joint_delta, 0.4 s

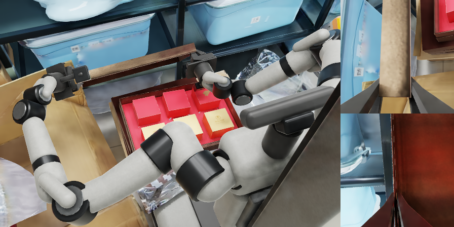R joints -68 31 -106 -101 -119 42 -74, 507 -35 178, 100 -1 -6, 1 100 2, 4. L joints 2 76 18 -101 18 -25 -64, 499 355 199, 48 -59 -65, -81 0 -59, 30. Camera -263 322 1082, 51 -19 -84, -34 -94 0

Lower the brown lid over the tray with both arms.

R500500500500500500500496 L500500500500498500501470
